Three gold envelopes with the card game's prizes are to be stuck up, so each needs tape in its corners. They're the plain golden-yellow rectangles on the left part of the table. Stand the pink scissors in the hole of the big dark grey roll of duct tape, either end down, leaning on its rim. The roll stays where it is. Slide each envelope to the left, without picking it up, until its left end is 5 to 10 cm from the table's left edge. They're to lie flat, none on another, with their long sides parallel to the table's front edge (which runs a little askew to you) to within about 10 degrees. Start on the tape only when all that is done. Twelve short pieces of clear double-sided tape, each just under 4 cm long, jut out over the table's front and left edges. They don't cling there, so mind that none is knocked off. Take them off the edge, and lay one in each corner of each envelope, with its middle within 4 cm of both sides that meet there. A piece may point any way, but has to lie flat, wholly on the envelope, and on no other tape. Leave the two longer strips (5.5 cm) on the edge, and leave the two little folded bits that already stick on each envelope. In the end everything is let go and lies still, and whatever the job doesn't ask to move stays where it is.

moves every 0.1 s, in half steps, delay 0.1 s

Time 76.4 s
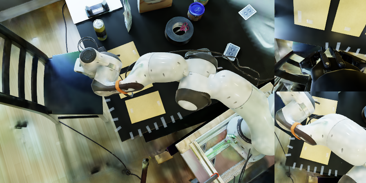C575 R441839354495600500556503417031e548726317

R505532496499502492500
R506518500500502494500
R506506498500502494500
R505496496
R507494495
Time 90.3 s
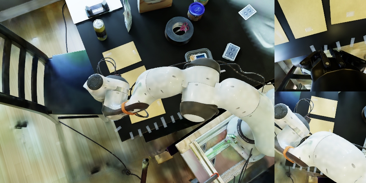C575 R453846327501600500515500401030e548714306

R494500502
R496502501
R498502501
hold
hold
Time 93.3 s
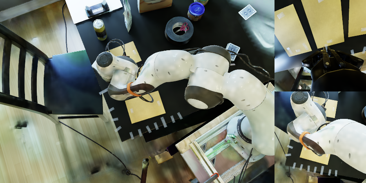C575 R462841350500600500512500401013e553709316

R530498529498494501490
R519506516501494502490
R508506503501494502490
R501506497501494502490
R497500499501494502490
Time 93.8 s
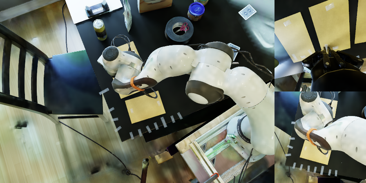C575 R469845357501600500512499401013e555709319

R496494500501494502490
R496492500501494502490
R496492500501494502490
R496492500501494502490
R496492500501494502490
R496492500
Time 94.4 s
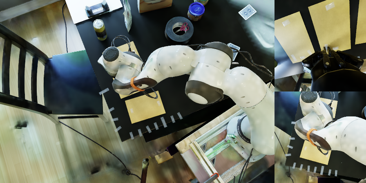C575 R469845357501600500513499401013e555709320

R497492499
R499492498
R499492498
R499492498
R500492500
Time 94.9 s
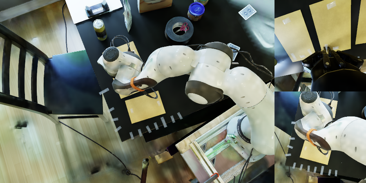C575 R468845357500600500515500401013e555709319

R500492500
R502494499
R502494499
R504496499
R504498499
R506500498
R506500498
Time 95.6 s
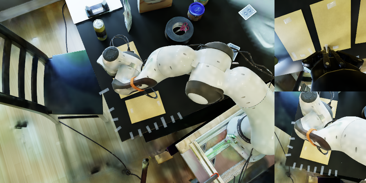C575 R467844357500600500515500401013e555709319

R506500498
R504500499
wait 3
R502502499
R502506499
R500506500500500500514
R500506500500500500511
R499504503500500500511
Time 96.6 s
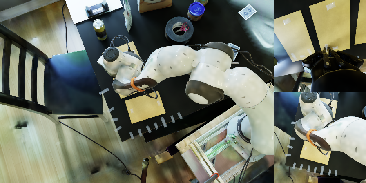C575 R468845356500600500515500401017e555709319

R499504503
R499504503
R499504503
R499504503
R499504503
R499504503
R498504501
R498504501
R498490501
R498476501
R495462491500498500500
R493452481500494500500
R485452437500484500507
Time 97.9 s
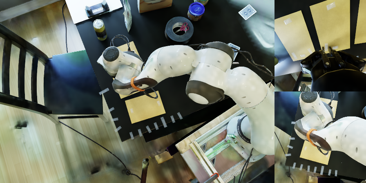C575 R468843357500600500515500401024e555708319

R479458393499474498507
R475468355499466498505
R473478339501460497500
R477484350503462497500
R479490367503464497500
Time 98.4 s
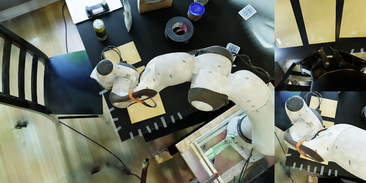C575 R461839336499600498531499405031e554704313

R483496393504468499500
R486502411502472499500
R492514439502478499500
R493526460502482499500
R495532482503488501500
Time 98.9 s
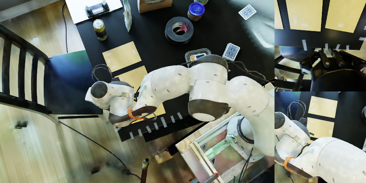C575 R458840315500600499547499412030e552704305

R493532494503492501500
R489524500501494504500
R484514502501494504500
R482506503502496506500
R480504503502496506500
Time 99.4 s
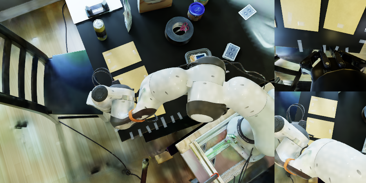C575 R459844313502600499550498413030e551706305

R480502503502496506500
R480502503502496506500
R484504502
R489504500
R493504498
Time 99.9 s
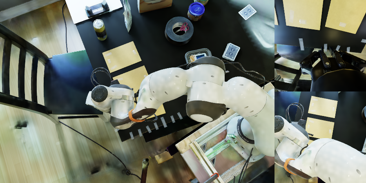C575 R458844314500600500551500414030e550706305

R497502497
hold
hold
hold
hold
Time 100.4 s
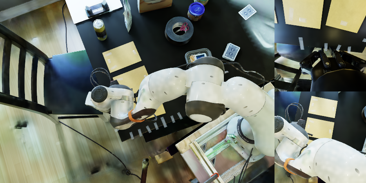C575 R457844314500600500551500414030e550707305

hold
R503504501500504500500
R503508503
R503510503
R503512503
R503510501
R501508502
R501506502
R500504504
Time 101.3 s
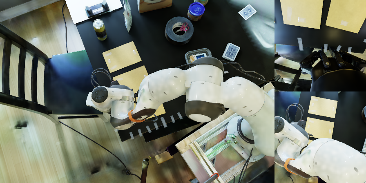C575 R457846314500600499551500414030e550708305

R500502504
R500502504
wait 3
R501502502500504500479
R501500502500504500479
R500500500500502500482
R502502499499502498492
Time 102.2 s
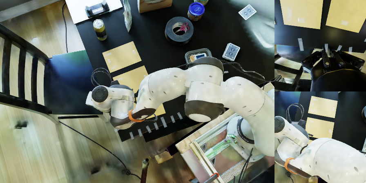C575 R457846314499600499550500413015e550708306

hold
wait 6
R502488499
R504474499
R507460508
R512446515
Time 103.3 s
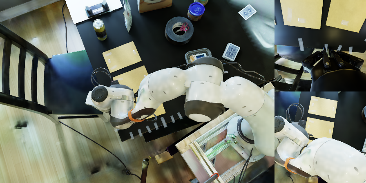C575 R457846314500600500549500413013e550708306

R532442556
R554442593
R576452627
R593464644
R599470649
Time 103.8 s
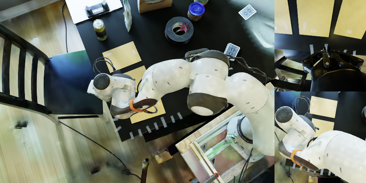C575 R459841326500600500547500412013e553705310

R598474645498494501490
R590474637498494501490
R584474631499494503490
R574474617499494503490
R569474609499494503490
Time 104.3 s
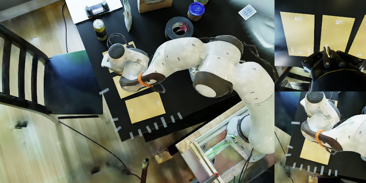C575 R477841361502600500547499412013e562703324

R560478595499492503490
R550480588500492504490
R538490573500494504490
R530498563499494503490
R518512542499494503490
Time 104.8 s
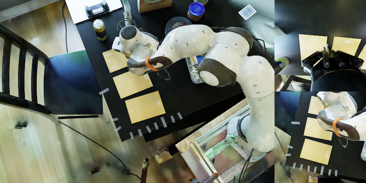C575 R488840379501600500547499412013e567703331

R507526525499494503490
R499528509499494503490
R492522501500494504490
R488510502500494504490
R486500503500494506490
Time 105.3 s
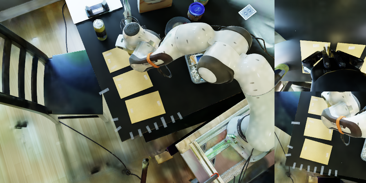C575 R492845384502600499547498412013e568707334

R489494504500494506490
R490494502500496506490
R490494502500496504490
R490494502500496504490
R492494501500496504490
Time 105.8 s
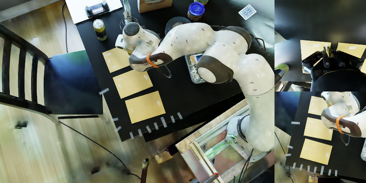C575 R491845385502600499548498412013e568707334

R494496500
R497498499
hold
hold
hold
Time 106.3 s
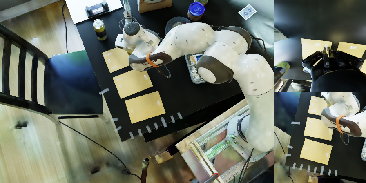C575 R490845385500600499550499413013e568707335

R500500496
R500500496
hold
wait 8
R500502500
R502502499502500499514
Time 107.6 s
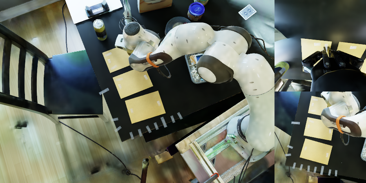C575 R490845385500600499550499413013e568707335

R500502500502500499511
R501500502502500499511
hold
hold
hold
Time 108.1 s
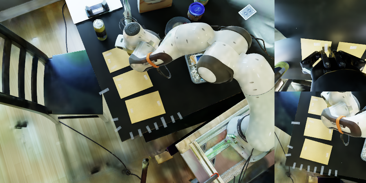C575 R490845385500600499550499413024e568707335

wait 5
R501486502
R501472502
R498458490
R497448480500502500500
R485452431499508498507
R476460387499514496507
R465472346499518496505
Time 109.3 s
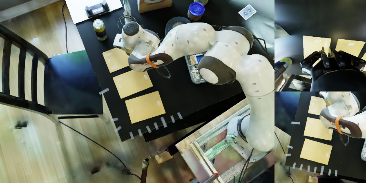C575 R487840382498600500548501412028e568704332

R459480323499518496500
R457484319499520498500
R461486324499520498500
R462486333500522500500
R462486337500522500500
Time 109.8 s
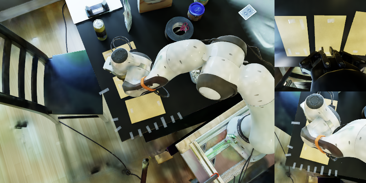C575 R476839349500600500539500408030e562699319

R461486341500522500500
R460488344500522500500
R462490356500522500500
R465492368500520500500
R472498391500518500500
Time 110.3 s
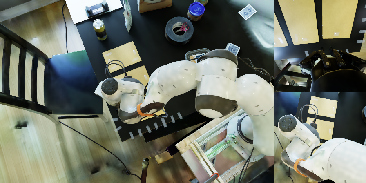C575 R467838317500600500528500404030e556697306

R472504408499516498500
R477518438499514498500
R479532461499512498500
R485538482499510498500
R486540497497508499500
